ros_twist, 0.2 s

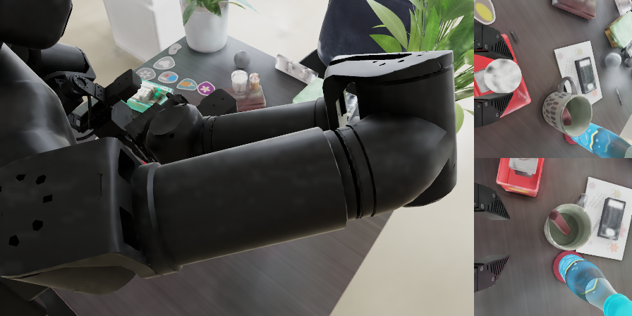R 226 -107 152, 17 -1 -98, -7 -100 0, 53. L 263 75 113, 48 -33 -81, -57 -82 -1, 49. Camera -5 -427 790, 44 42 -79, 70 -72 0

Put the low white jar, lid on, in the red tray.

right_twist: {linear: {x: 0.000, y: 0.000, z: 0.000}, angular: {x: 0.00, y: 0.00, z: 0.00}}
right_gripper: {position: 0.054}
left_twist: {linear: {x: -0.004, y: 0.001, z: -0.061}, angular: {x: 0.01, y: 0.01, z: 0.00}}
left_gripper: {position: 0.005}
